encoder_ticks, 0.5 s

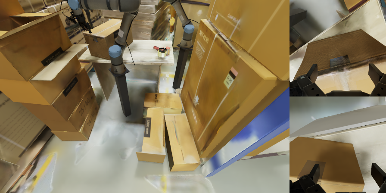R joints -48 -128 -47 -92 103 92, 620 -26 290, -11 20 -97, -78 -62 -4, 88. L joints -37 -66 -113 -95 76 -55, 340 594 304, 16 -20 -97, 95 31 9, 88. Camera -1054 850 745, 58 -37 -72, -56 -83 -2
1500,594,1511,1003,3218,3098,88,1623,1302,762,963,2912,1421,88

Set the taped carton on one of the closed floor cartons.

1496,511,1626,970,3272,3177,88,1646,1289,747,954,2889,1286,88
